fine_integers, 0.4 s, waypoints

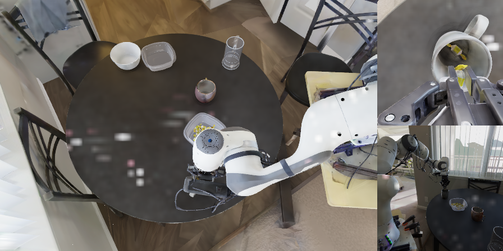R 643 293 141, -1 -2 -100, 100 -8 -1, 16. Camera 680 552 1053, 4 -46 -89, -100 -7 -1
64316,29276,14063,23022,21287,-302,1628

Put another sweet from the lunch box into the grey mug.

65263,29505,9682,23129,21280,-88,45
